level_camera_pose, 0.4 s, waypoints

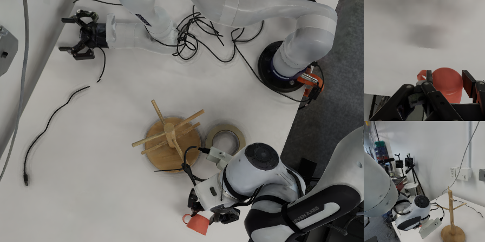R 56 1161 -69, -32 85 -41, 89 13 -43, 46. Camera 1252, 0 99 16, 100 0 0
R514790233468585459589513457046

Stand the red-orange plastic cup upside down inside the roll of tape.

R521780233478597495593520468006
